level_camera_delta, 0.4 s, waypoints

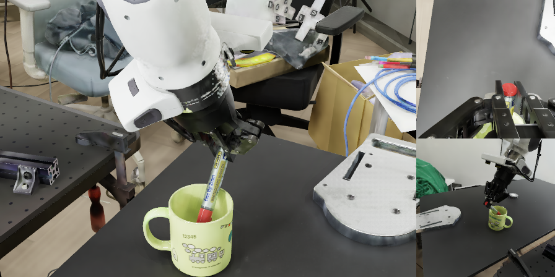R 23 406 620, 25 84 48, 89 -1 -45, 18. Camera 551, 0 53 85, 100 0 0

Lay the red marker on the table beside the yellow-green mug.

R521458548468501516482
